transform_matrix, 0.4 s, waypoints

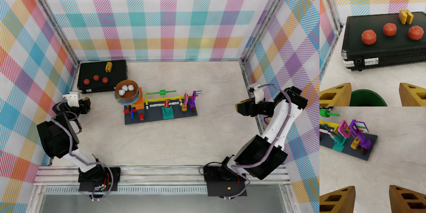R 256 -355 241, 54 54 -64, 51 -82 -25, 36. L 386 439 102, 95 -4 -31, -4 -100 -1, 50. Camera -163 1 960, 50 1 -87, -1 -100 -1
right matrix: 0.665 0.512 0.543 0.256 0.192 -0.820 0.539 -0.355 0.722 -0.254 -0.644 0.241; gripper: 0.036
left matrix: 0.307 -0.043 0.951 0.386 -0.021 -0.999 -0.038 0.439 0.951 -0.008 -0.308 0.102; gripper: 0.050

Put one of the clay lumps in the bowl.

right matrix: 0.665 0.512 0.543 0.256 0.191 -0.820 0.539 -0.355 0.722 -0.255 -0.643 0.241
left matrix: 0.698 -0.064 0.713 0.466 -0.055 -0.998 -0.036 0.371 0.714 -0.014 -0.700 0.126
